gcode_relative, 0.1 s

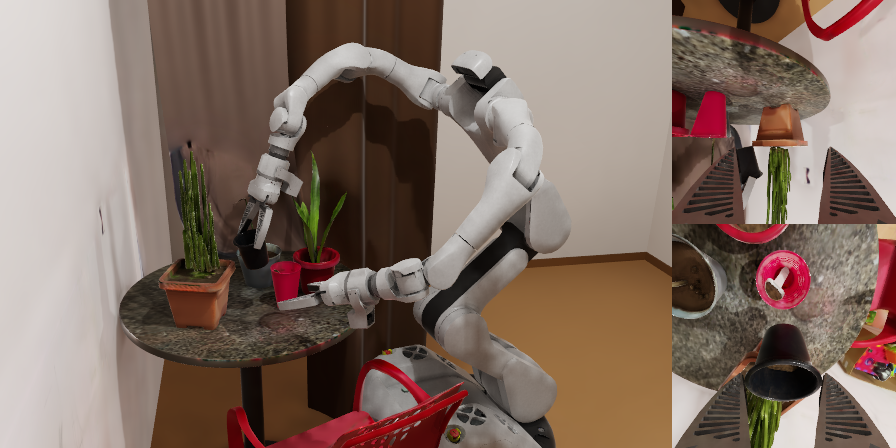R 673 -37 242, 38 6 -92, -18 98 -1, 101. L 616 220 171, 55 -75 -36, 80 59 0, 111. Camera 1030 1619 895, -33 -88 -34, -94 35 0

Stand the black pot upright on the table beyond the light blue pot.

T1 G91 G1 X1.5 Y-5.6 Z2.5 A-0.6 B0.3 C-1.2 S94.7
T2 G91 G1 X0.0 Y0.0 Z0.0 A0.0 B0.0 C0.0 S112.5
